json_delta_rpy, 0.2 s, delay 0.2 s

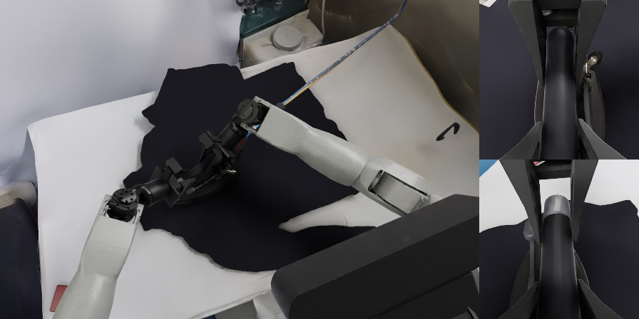R 515 84 138, -26 80 -54, 96 28 -4, 32. L 496 141 143, 27 -78 -56, -95 -32 -2, 31. Camera 174 107 992, 35 -14 -93, -36 -93 0

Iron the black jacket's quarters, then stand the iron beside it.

{"right": {"position": {"x": -25.5, "y": -0.4, "z": -0.5}, "rotation": {"roll": 0.1, "pitch": -0.3, "yaw": 1.2}, "grip": 0.00}, "left": {"position": {"x": -27.3, "y": -1.8, "z": -1.0}, "rotation": {"roll": 0.2, "pitch": -0.2, "yaw": 0.9}, "grip": 0.00}}
